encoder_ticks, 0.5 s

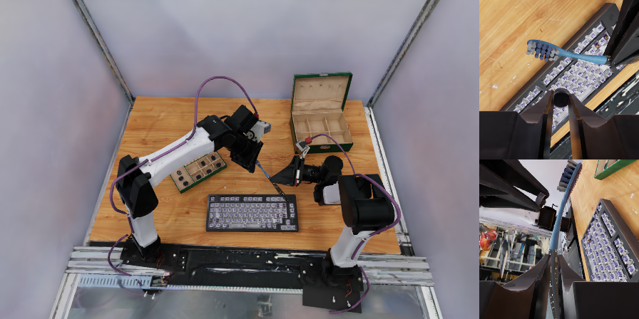R joints 8 104 32 77 -77 75, 266 -91 150, 7 100 2, 32 -1 -95, 9. L joints -43 105 100 -56 12 -14, 282 -12 181, 19 -47 -86, -55 -78 30, 15. Camera -146 -47 954, 50 9 -86, 13 -99 -3
2144,3235,2410,2924,1166,2900,9,1558,3241,3184,1406,2187,1889,15

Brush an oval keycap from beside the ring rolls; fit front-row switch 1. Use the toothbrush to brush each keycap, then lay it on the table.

2148,3235,2410,2923,1163,2900,0,1524,3088,2944,1488,2187,2062,0
